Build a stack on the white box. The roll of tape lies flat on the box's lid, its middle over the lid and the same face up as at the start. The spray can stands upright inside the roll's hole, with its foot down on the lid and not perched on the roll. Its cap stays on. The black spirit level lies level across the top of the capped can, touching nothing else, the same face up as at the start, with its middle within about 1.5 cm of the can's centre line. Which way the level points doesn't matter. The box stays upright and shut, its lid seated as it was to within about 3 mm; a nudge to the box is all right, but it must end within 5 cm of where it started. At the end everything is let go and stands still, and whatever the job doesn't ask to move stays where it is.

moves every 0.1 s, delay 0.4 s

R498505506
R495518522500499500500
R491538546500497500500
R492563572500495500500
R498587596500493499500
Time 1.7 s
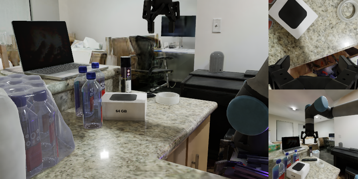C514 R522510479499600500579501562085

R502574581500494499500
R514588591500493499500
R529597595499493499500
R527580575499494499500
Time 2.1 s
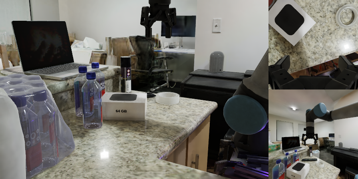C514 R520518488499600500577501563085

R540589577499493499500
R550591571499493499500
R558592566499493500500
R558585555499493500500
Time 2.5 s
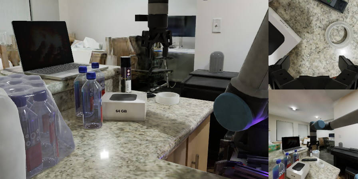C514 R522538511499600501574500568085

R549567540499495500500
R535546524500496500500
R521528512
R512516505
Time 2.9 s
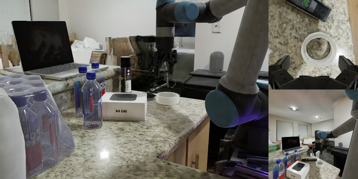C514 R534561531500600500569500572085

R506509501
R504505500
R502504499
R502503499
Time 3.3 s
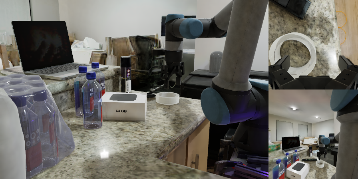C514 R541571537499600501567500575085

R501502499
hold
hold
hold
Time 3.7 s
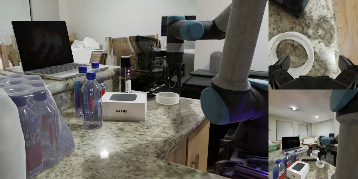C514 R542572537499600501566500575085

hold
R498500497500500500460
R498501493500500500460
R498507494500500500460
R498513494
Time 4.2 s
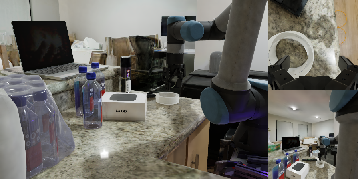C514 R543573537500600500566500575085

R498517496500500500460
R498517498500500500475
R499516499500500500490
R499512499500500500491
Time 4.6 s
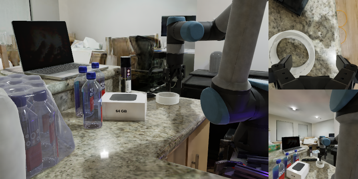C514 R542574536500600500567500575061

R499509499500500500495
R499506499
R499504499
R499502499
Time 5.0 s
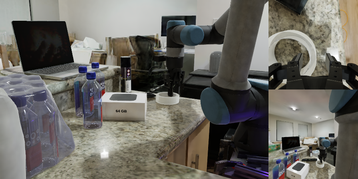C514 R542578536500600500567500575039

R499501500
R499501500500500500464
R499500500500500500464
R499499500500500500464
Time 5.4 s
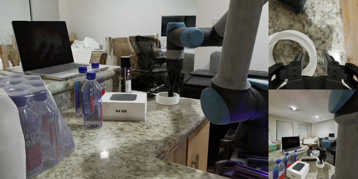C514 R542579535500600500567500574036

hold
R499498500500500500472
R500498500500500500487
R500493500500500500487
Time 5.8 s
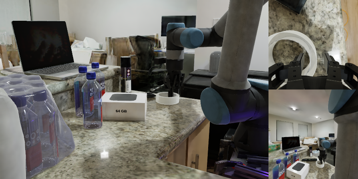C514 R542580535500600500567500574028

R500490500500500500487
R498484499
R497480498
R495477498
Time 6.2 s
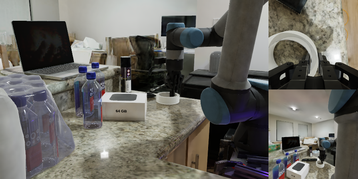C514 R542580535500600499567500574013

R495476497
R494475496
R494475496
R495478497
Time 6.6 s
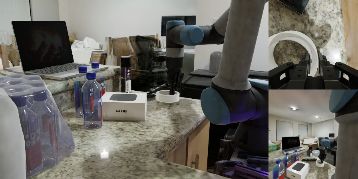C514 R542577535500600499567501574013

R495478497
R494477497
R494476496
R494475496
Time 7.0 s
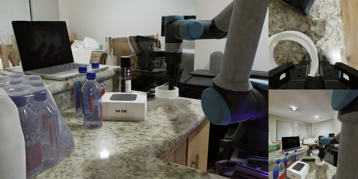C514 R540571533500600499567501574013

R494475495
R494474495
R495478496
R496483498
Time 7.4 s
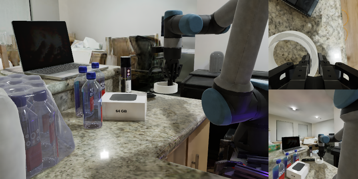C514 R539566533500600499567501574013

R497489499
R499493500
R499495500
R500497500
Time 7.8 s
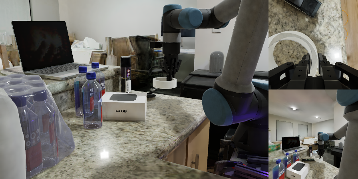C514 R538561531500600499567501574013

R500497501
R500498501
hold
hold
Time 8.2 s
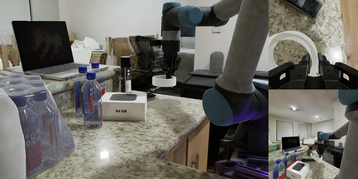C514 R537560531500600499567501574013

hold
hold
hold
R494500497500498500490
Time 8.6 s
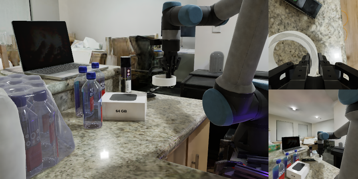C514 R537559531500600499567500574013

R476499489500495500490
R451497475500490500490
R425496457500484500490
R404496437500479500490
R393497419500476500490
R415498432500481500490
R420499424500481500490
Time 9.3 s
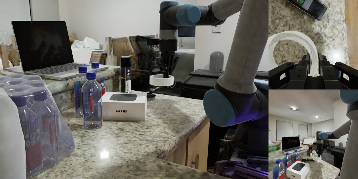C514 R530558528500600500563500578013

R431500426500483500490
R444501435500486500490
R461501452500490500490
R476502469500494500490
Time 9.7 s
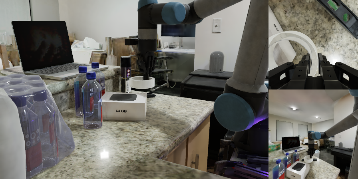C514 R508557511500600500548500588013

R487502483
R494502492
R497501496
R498501498
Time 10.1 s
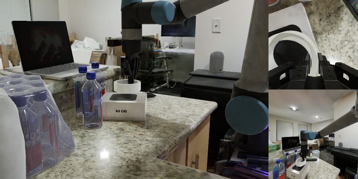C514 R495557497500600500538500592013

R499501499
hold
hold
hold
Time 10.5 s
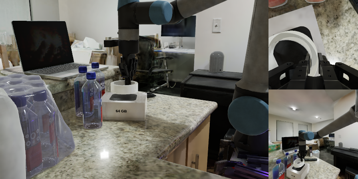C514 R494557495500600500537500593013

hold
R500506501
R500512501
R500513501
R501514501
R501513500
R501510500
R501509500
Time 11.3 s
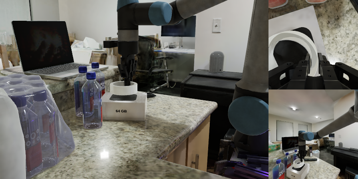C514 R493559495500600500537500593013

R501506500
R501505500
R502503500500500500540
R502502500500500500540
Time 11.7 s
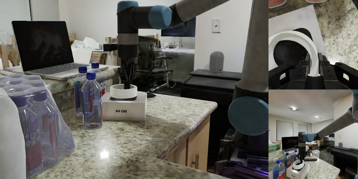C514 R493561495500600500537500593013

R502502500500500500540
R502501500500500500540
R501494500500500500540
R501488500500500500540
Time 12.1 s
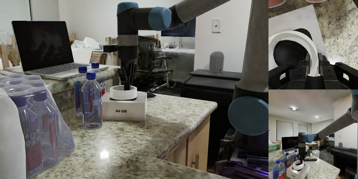C514 R493562495500600500537500593013

R501482500500500500537
R500477501500500500532
R500475501500500500530
R500474501500500500521
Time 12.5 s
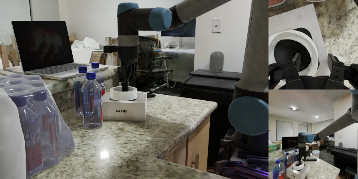C514 R494562495500600500537500593053

R500478501500500500506
R500478501
R499477501
R499476501
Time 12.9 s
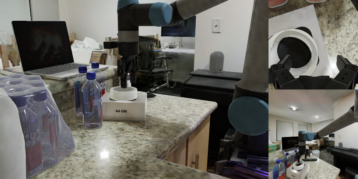C514 R494557495500600500537500593085

R499474501
R499473501
R500473501
R500478501
